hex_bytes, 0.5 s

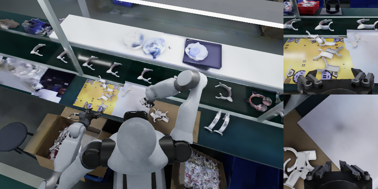R 64 1204 626, -5 98 18, -57 -17 80, 21. L -355 1152 562, 20 58 79, 97 -2 -23, 90. Camera 1271, 0 85 52, 100 0 0

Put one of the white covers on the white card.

6946027CF90E74C61DC72800800800800800800000
